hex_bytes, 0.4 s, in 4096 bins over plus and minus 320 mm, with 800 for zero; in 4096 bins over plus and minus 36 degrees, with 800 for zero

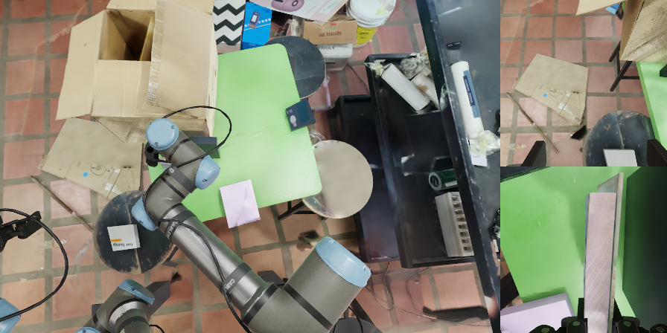R -150 1018 222, 7 100 -1, 2 1 100, 20. L -534 809 37, -6 88 47, 99 0 12, 87. Camera 1270, 5 98 21, 100 -5 0

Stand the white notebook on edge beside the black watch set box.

80982183F7FE7E37DFFF380080080080080080000A
